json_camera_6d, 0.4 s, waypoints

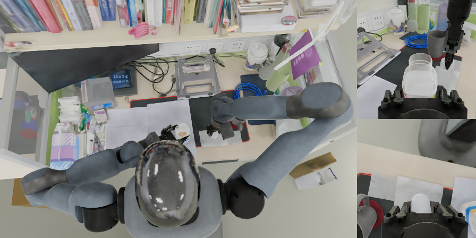R 168 70 1268, 1 35 94, -96 27 -9, 38. L 28 56 1255, 70 -28 66, 57 77 -29, 57. Camera 1299, -1 -34 -94
{"right": {"position": [0.168, 0.070, 1.268], "rotation": [0.286, 0.896, -0.341, -0.958, 0.271, -0.091], "gripper": 0.038}, "left": {"position": [0.028, 0.056, 1.255], "rotation": [0.427, -0.575, -0.698, 0.569, 0.771, -0.286], "gripper": 0.057}}

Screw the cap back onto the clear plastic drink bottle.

{"right": {"position": [0.133, 0.031, 1.168], "rotation": [0.418, 0.854, -0.311, -0.908, 0.395, -0.138], "gripper": 0.000}, "left": {"position": [0.028, 0.056, 1.255], "rotation": [0.422, -0.580, -0.697, 0.572, 0.767, -0.292], "gripper": 0.017}}
